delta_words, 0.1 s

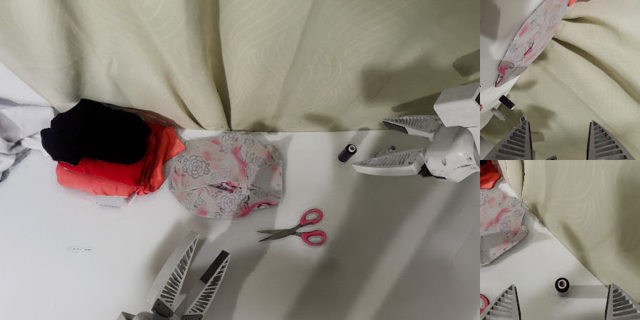R 267 514 227, -45 82 36, 62 0 78, 105. L -41 500 33, 48 -2 88, -58 -75 30, 69. Camera 629, 2 94 35, 100 -2 0

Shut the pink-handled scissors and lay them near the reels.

R left 12 up 1 near 5 ccw 3 open 1 L right 0 open 1
